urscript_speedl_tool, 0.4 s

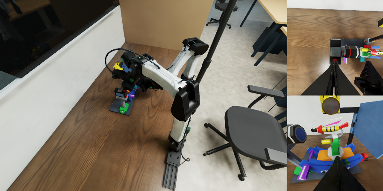R -53 635 611, -89 27 37, 38 -1 93, 0. L -110 540 476, -48 87 12, 26 1 97, 0. Camera 782, 0 79 62, 100 0 0

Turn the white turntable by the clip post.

speedl(in_tool([-0.001, -0.005, 0.022, -0.01, 0.00, 0.00]), a=5) # right
rq_move(255) # right
speedl(in_tool([0.000, 0.000, 0.000, 0.00, 0.00, 0.00]), a=5) # left
rq_move(255) # left
